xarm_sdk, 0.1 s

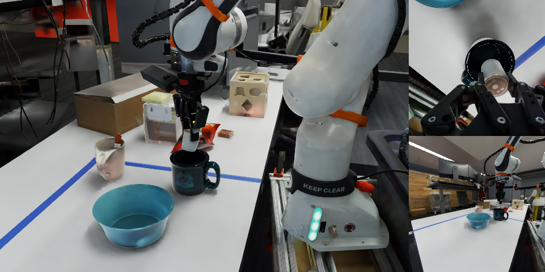R 297 -153 158, 1 0 -100, 61 -80 1, 39. Camera 161 746 551, 10 -91 -40, -99 -11 0
arm.set_servo_cartesian([296.8, -153.4, 157.6, 179.6, -0.2, 37.3])
arm.set_gripper_position(370)

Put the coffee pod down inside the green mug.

arm.set_servo_cartesian([300.1, -153.7, 148.9, 179.7, -0.2, 37.2])
arm.set_gripper_position(249)
